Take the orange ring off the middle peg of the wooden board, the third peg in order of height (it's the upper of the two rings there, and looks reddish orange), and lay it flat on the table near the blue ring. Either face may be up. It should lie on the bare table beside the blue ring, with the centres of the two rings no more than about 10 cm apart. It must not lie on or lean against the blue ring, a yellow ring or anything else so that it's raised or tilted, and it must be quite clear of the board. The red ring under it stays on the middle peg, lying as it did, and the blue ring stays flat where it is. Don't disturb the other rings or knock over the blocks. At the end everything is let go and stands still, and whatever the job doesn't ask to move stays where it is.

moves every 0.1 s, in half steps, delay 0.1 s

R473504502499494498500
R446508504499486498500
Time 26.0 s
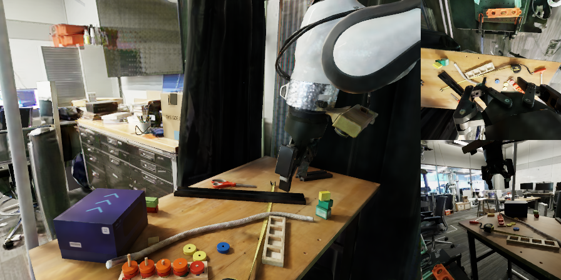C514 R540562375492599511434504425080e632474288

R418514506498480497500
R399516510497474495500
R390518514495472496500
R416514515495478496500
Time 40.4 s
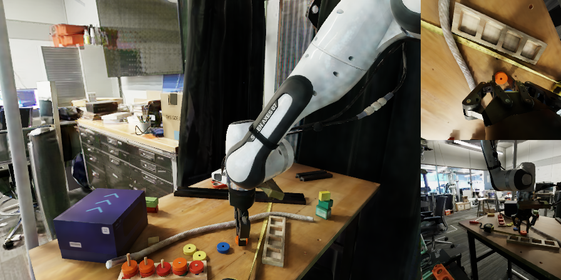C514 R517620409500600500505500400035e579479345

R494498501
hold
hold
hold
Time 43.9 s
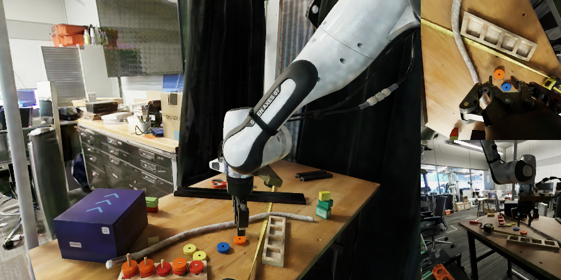C514 R516607410501600500505500400060e583475340

R499430498501500502520
R499458498501500502511
R497482499
R496496498
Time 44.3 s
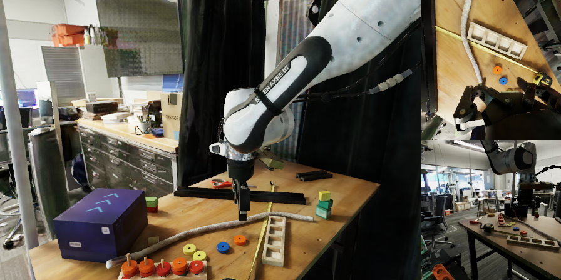C514 R516598409500600501505501400080e587473336

hold
hold
hold
hold
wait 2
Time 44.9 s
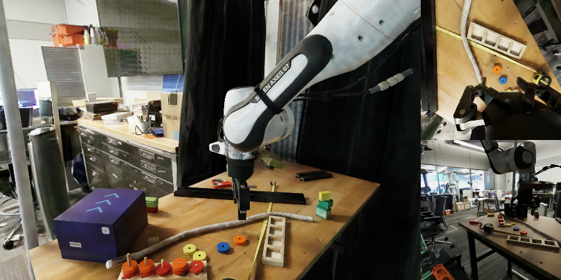C514 R516598409500600500505500400080e587473335

hold
hold
hold
hold
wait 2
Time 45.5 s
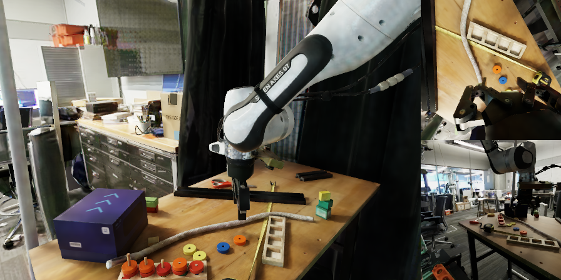C514 R516598409500600500505500400080e587473335

hold
hold
hold
hold
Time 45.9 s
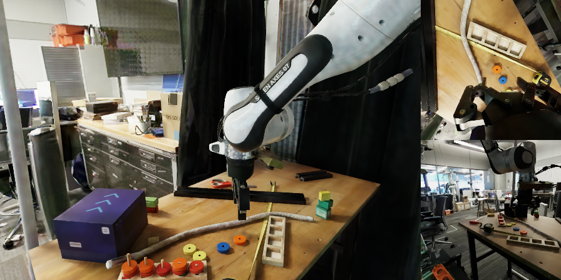C514 R516598409500600500505500400080e587473335

hold
hold
hold
hold
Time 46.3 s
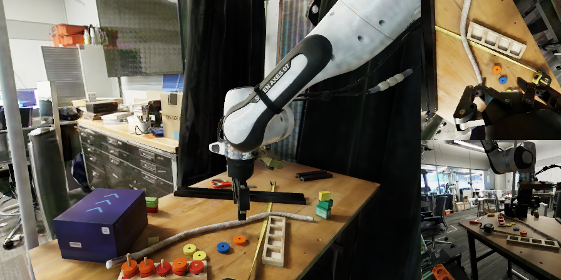C514 R516598409500600500505500400080e587473335

done
